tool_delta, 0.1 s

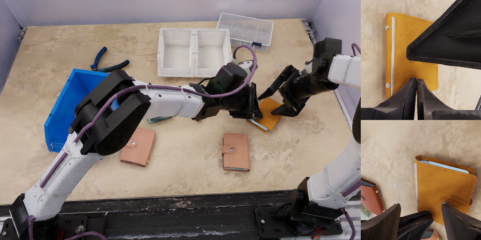R 267 648 462, -32 86 39, 68 50 -54, 53. L 232 663 433, 79 52 32, 61 -64 -47, 0. Camera 702, 0 85 53, 100 0 0

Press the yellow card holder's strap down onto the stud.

R496508509499499500501
